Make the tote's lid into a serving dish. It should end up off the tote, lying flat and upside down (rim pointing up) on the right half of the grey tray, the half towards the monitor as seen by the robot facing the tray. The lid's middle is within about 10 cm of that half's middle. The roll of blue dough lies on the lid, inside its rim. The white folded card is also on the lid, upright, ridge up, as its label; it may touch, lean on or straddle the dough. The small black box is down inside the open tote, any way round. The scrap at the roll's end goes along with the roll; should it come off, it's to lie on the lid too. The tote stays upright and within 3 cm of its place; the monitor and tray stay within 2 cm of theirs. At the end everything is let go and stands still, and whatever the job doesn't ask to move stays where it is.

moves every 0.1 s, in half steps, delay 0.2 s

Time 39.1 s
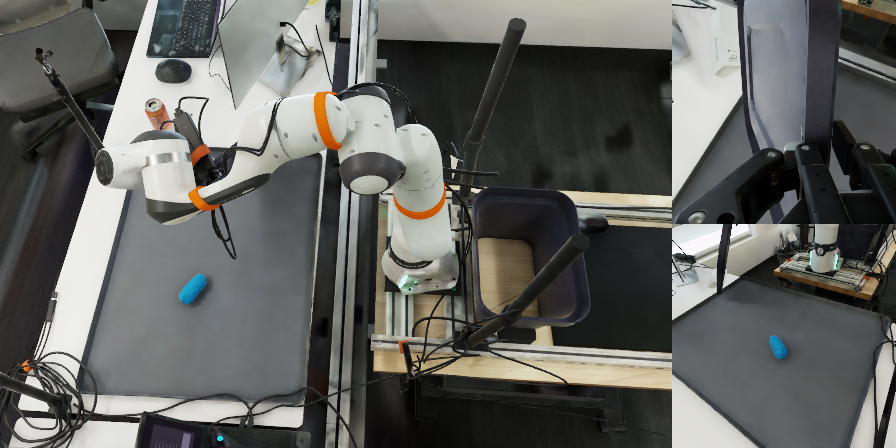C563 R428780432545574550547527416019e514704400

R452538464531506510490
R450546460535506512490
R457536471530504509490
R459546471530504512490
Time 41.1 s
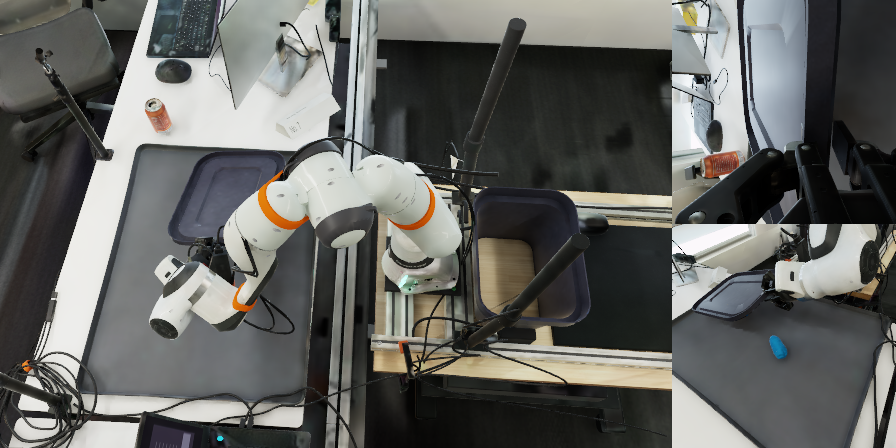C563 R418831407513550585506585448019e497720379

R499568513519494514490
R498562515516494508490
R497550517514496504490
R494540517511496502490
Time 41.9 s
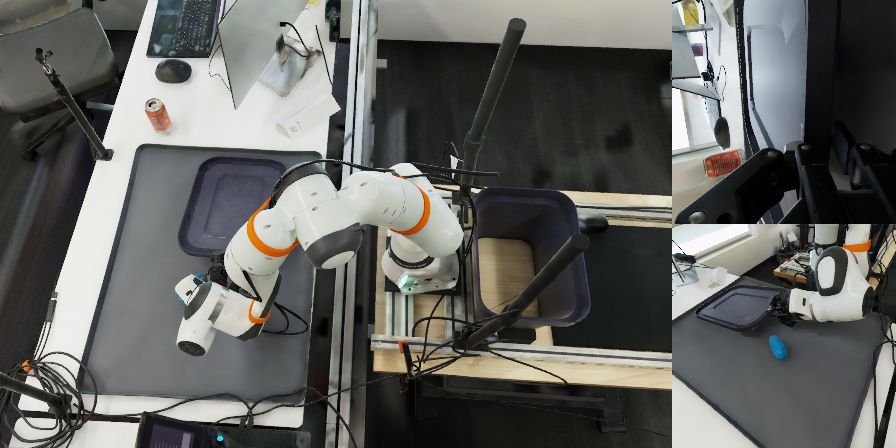C563 R421849407507544589497590456019e491729373

R488524512508496498490
R488522512508496498490
R488522512503496499521
R488522512498496499521
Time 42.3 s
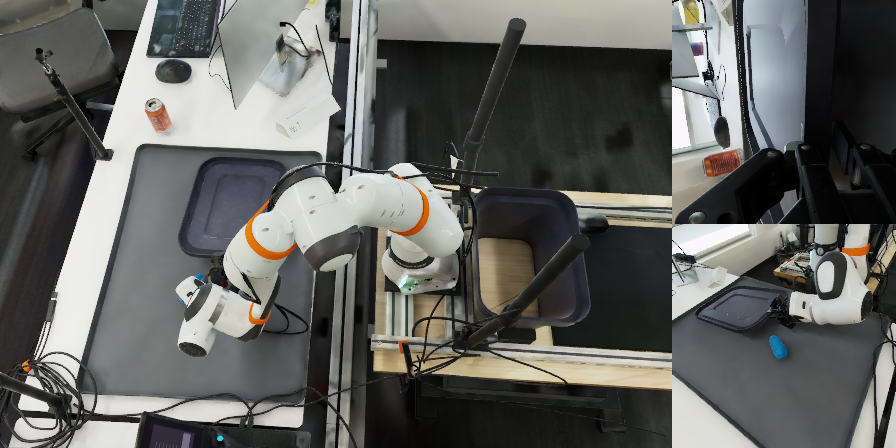C563 R421851407507543590497590457019e491730373

R489522510494496499540
R493520512491498499535
R497518512489498498540
R502514513488498497540
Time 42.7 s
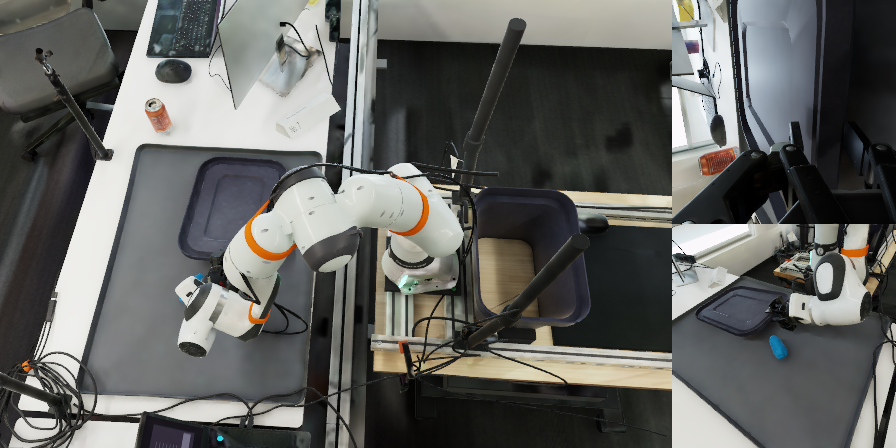C563 R420852407506545589496589455040e490731373

R505510510492498498533
R511504509496498495524
R512502507496498495514
R512504507499498495506
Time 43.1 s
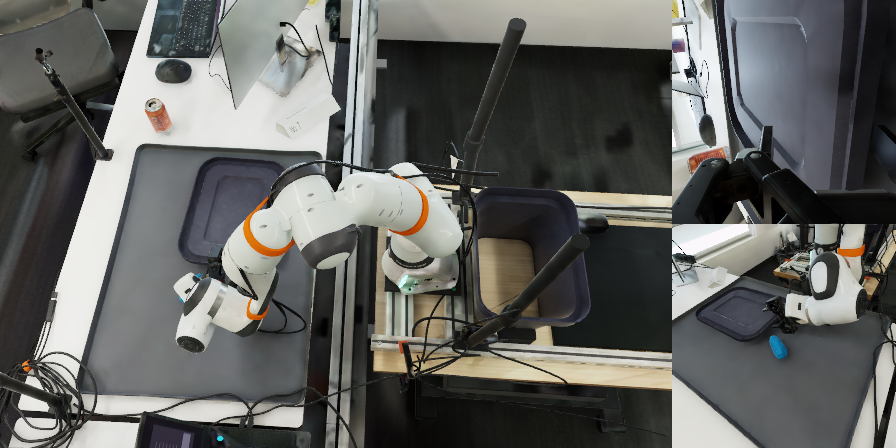C563 R418854408505549587495587451077e490731374

R514504508499498495500
R512502507
R507502507
R501498505
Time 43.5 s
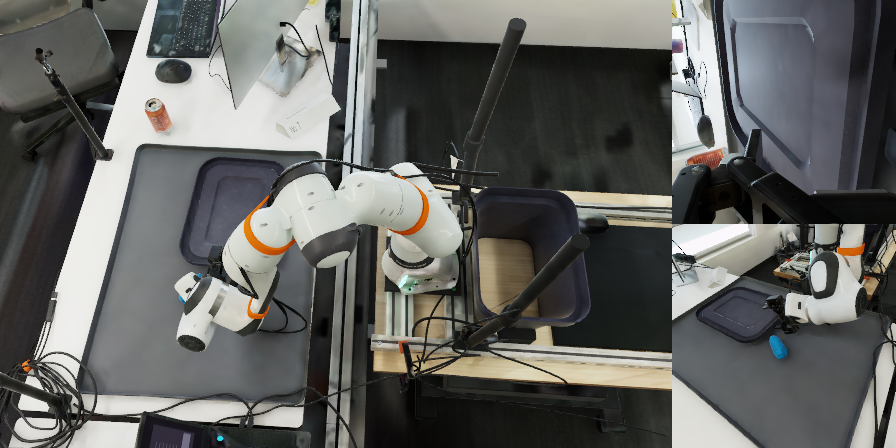C563 R419854408505550587496587451087e490730375

R498498503
R496498502
hold
hold
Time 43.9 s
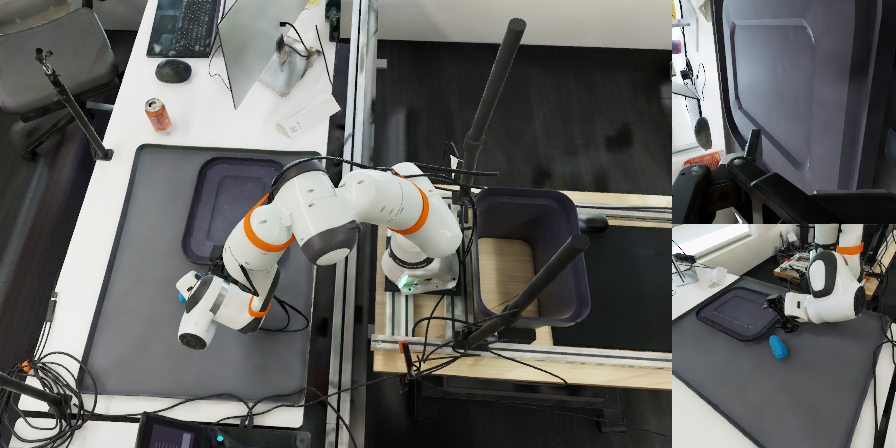C563 R420855408506550586497587450087e490729376

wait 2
R498504485
R498508468
R495502450
R494496438497502501500
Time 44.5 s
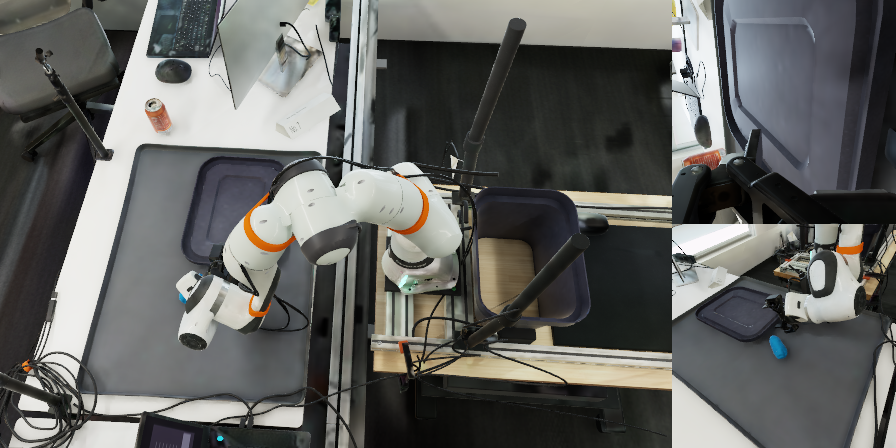C563 R420855408505550586498587450087e490729376

R493470439490504501500
R497446444481506500500
R491432453470500496500
R485426456460494489500
